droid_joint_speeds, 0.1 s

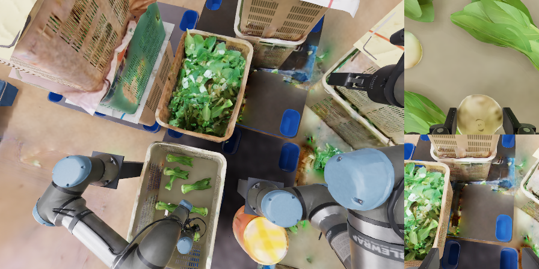R joints -74 -54 -111 -79 84 15, 369 -446 1077, 48 1 -88, -1 -100 -2, 88. L joints -202 -174 -96 -1 88 -142, -326 -51 213, 0 1 -100, 50 -87 -1, 52. Camera 99 -133 1533, 17 8 -98, 16 -99 -6

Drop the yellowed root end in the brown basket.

[0.00, 0.00, 0.00, 0.00, 0.00, 0.00, 0.00, 0.71, 0.23, -0.49, -0.13, -0.47, 0.31, 0.52]
